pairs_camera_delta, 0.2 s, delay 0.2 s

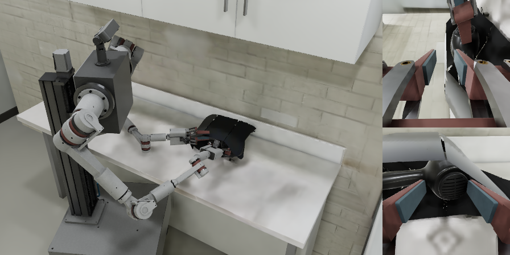R 172 99 2015, 51 -15 85, 84 31 -45, 63. L 79 41 2018, 100 -4 6, 0 82 57, 29. Camera 1290, 0 -83 -56

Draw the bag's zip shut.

R: position x=-4 y=+1 z=-6 rotation rx=-0.9 ry=-0.1 rz=+0.5 grip=+1 | L: position x=+0 y=-2 z=+2 rotation rx=-0.5 ry=-0.5 rz=+0.3 grip=+4
